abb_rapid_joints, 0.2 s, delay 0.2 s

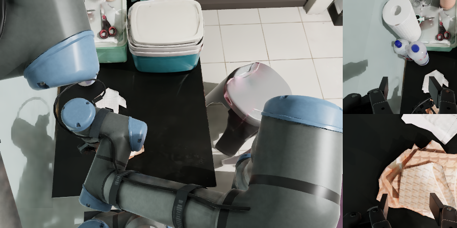R joints -21 -99 -118 -53 90 37, 291 198 84, 0 0 -100, 52 -85 0, 57. L joints -80 -74 -82 -86 106 9, 450 225 554, 40 34 -85, 14 -94 -31, 56. Camera 78 14 972, 32 -5 -94, -7 -100 3
T_ROB_R: MoveAbsJ [-20.5,-98.9,-118.1,-52.5,90.0,37.5], vmax, fine, tool0;
T_ROB_R: g_MoveTo 56.5;
T_ROB_L: MoveAbsJ [-79.7,-73.6,-82.4,-85.7,105.7,9.1], vmax, fine, tool0;
T_ROB_L: g_MoveTo 56.0;

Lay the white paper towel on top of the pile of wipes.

T_ROB_R: MoveAbsJ [-21.4,-100.4,-116.1,-53.5,89.9,26.2], vmax, fine, tool0;
T_ROB_R: g_MoveTo 56.4;
T_ROB_L: g_MoveTo 56.3;
